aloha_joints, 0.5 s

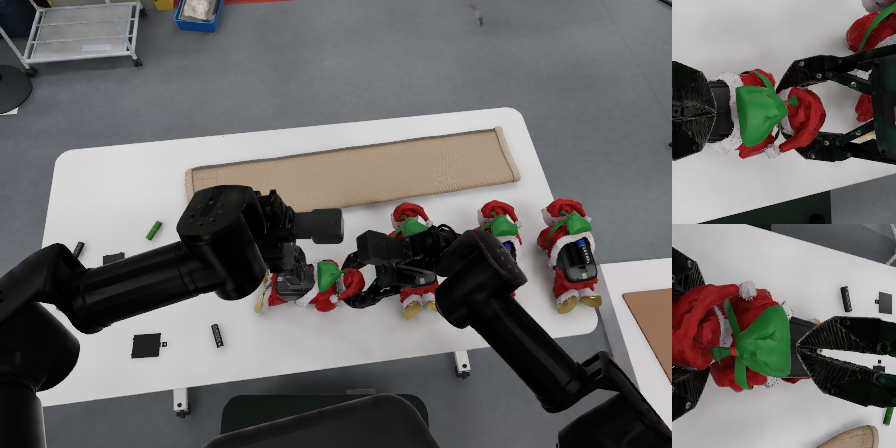R joints -26 -34 40 -103 7 31 69, 399 -43 60, -4 64 -77, 100 7 0, 47. L joints -64 32 -75 -110 0 69 -71, 407 43 114, -8 -25 -96, -100 7 7, 0. Camera 152 -10 922, 41 -2 -91, -1 -100 1
[-1.121, 0.563, -1.317, -1.928, 0.003, 1.203, -1.246, 0.00, -0.445, -0.592, 0.698, -1.803, 0.128, 0.544, 1.207, 0.50]

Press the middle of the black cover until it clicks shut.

[-1.081, 0.551, -1.322, -1.895, -0.007, 1.175, -1.210, 0.00, -0.445, -0.592, 0.698, -1.803, 0.128, 0.545, 1.207, 0.02]
